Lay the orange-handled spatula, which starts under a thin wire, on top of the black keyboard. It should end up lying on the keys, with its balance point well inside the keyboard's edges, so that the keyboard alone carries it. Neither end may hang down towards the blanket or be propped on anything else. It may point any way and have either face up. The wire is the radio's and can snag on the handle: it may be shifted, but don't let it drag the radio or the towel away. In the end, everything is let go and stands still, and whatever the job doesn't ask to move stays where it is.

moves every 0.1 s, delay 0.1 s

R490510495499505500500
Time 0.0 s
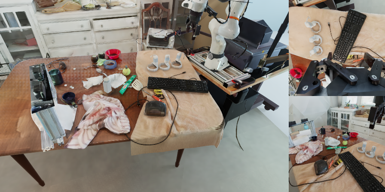C542 R572629528495599511525512404083e665559601

R480520491499510500500
R471530487498514500500
R474526489499512500500
R472528488499513500500
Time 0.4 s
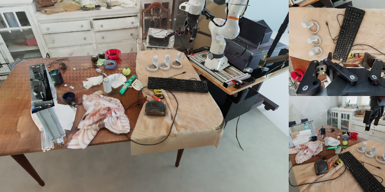C542 R567635525496599510516510402083e660559598

R470527486499515500500
R466528484499517501500
R472520487499513501500
R470521486500513501500
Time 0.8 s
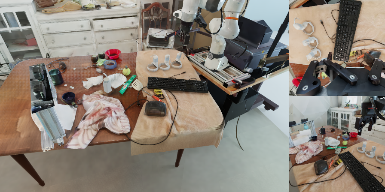C542 R561643523498600508503508400083e653558594

R468522485499514501500
R464526483499516501500
R470521486500513501500
R469523485500513501500
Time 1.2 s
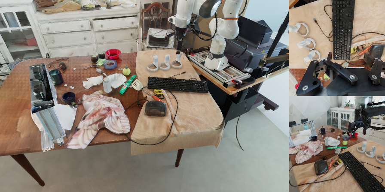C542 R552651519499600507488507401083e644559590

R467524484499514501500
R464527482499516501500
R470521486499513500500
R469523485499513500500
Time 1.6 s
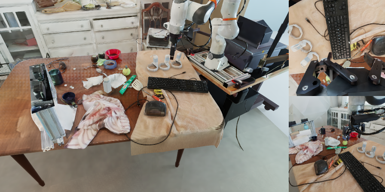C542 R546658515499600506477506403083e636560586

R467524484499514501500
R463527483499516501500
R470522486500513501500
R468524486499513500500
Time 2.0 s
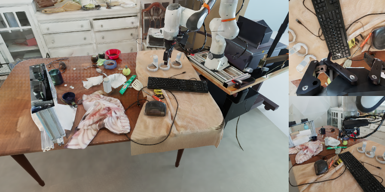C542 R537667511500600505462504407083e625564582

R465525485499515501500
R461528484499517501500
R468522487499513501500
R467524486499513501500
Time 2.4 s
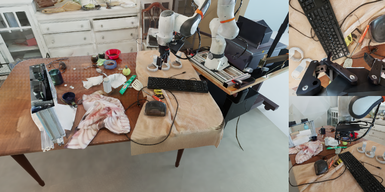C542 R529675507501600503450503414083e617568578

R466526484499514501500
R464527483499515501500
R470523485500513501500
R472522486500512501500
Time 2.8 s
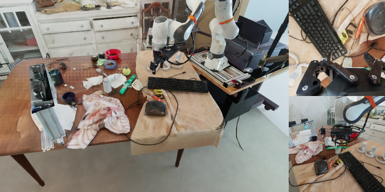C542 R523681504501600501440502420083e610573575

R475518487500510501500
R477515488500509501500
R479513489500508501500
R481511490500507501500
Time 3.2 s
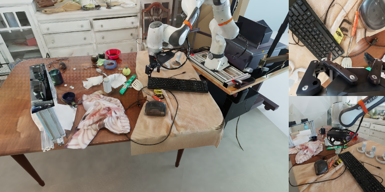C542 R517687502501600500433501426083e604578572

R484509491501506501500
R486507492501505501500
R487506493501505501500
R488506494501505501500
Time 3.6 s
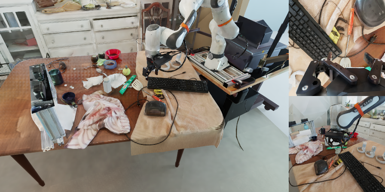C542 R514690500502600500429501430083e601581570

R488506495501505501500
R490505496501504501500
R492503497
R494501497
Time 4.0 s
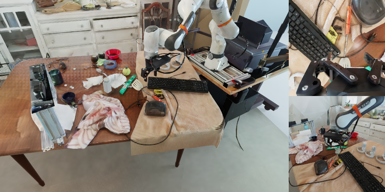C542 R512692499502600499427501432083e599583569

R495500498
R496499498
R497500499
R498500499
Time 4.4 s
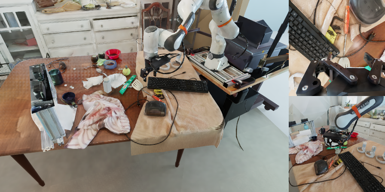C542 R511692498501600500426500433083e599583568

hold
hold
hold
R501500502
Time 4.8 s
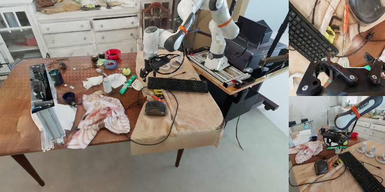C542 R510692498500600500426500433083e599584568

R501500502
R502499501
hold
hold
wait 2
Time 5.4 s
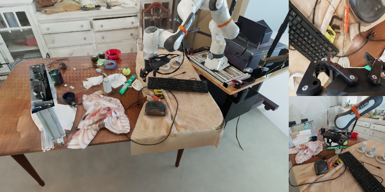C542 R510692498500600500426501433083e598584568

R500514496500500495460
R500528491501501491460
R499540486501502487460
R499550482501502484460
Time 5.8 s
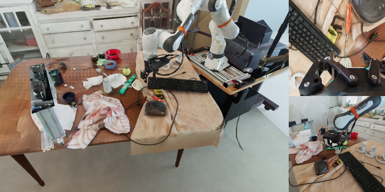C542 R511695499505600503425506434067e597587566

R499551481500501482460
R499544481500500484462
R497537483498499489471
R496530485497499494481
